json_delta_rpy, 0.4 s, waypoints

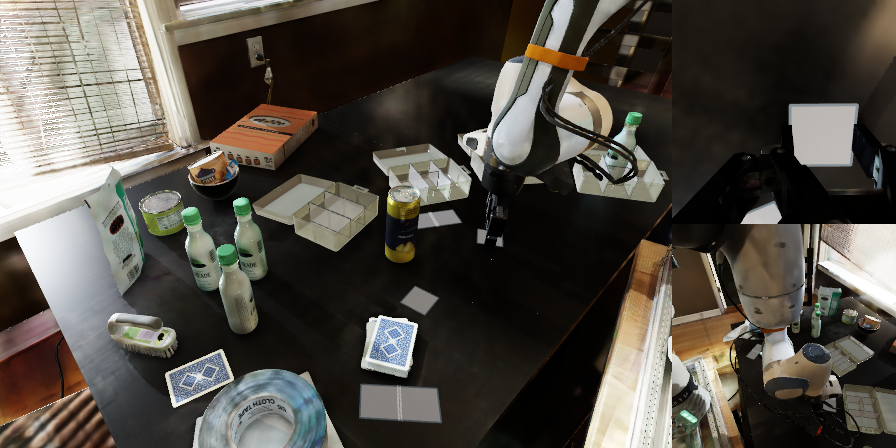R 355 -213 11, 0 0 -100, -35 94 0, 48. Camera 195 495 546, 49 -63 -60, -80 -60 -3

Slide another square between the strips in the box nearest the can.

{"arm": {"position": {"x": 41.5, "y": 56.7, "z": 151.0}, "rotation": {"roll": 0.0, "pitch": 0.2, "yaw": -9.7}, "grip": 0.09}}
